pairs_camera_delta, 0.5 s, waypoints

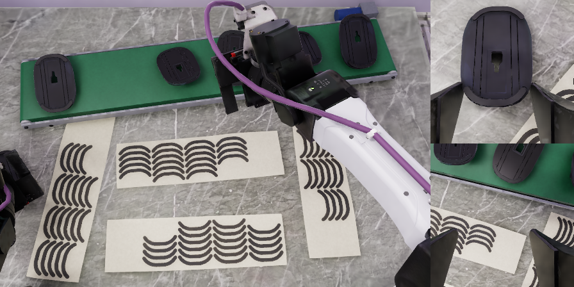R 60 -107 783, -30 -35 89, 92 -35 17, 85. L -408 91 838, -42 -32 85, 85 -47 24, 77. Camera 863, 2 -39 -92

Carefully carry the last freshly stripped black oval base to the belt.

R: position x=+0 y=+0 z=+0 grip=+1 | L: position x=+7 y=-21 z=-27 rotation rx=+3.9 ry=-0.4 rz=+0.8 grip=-13
